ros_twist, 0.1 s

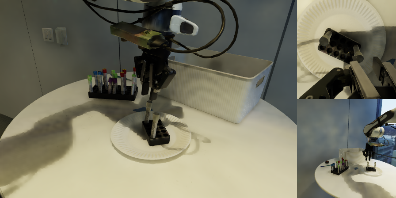R 413 -166 118, -3 11 -99, 44 90 8, 30. Camera -57 -355 346, 83 34 -44, 39 -92 3

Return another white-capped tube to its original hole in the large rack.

twist: {linear: {x: 0.003, y: -0.002, z: -0.003}, angular: {x: 0.00, y: 0.00, z: 0.00}}
gripper: {position: 0.030}
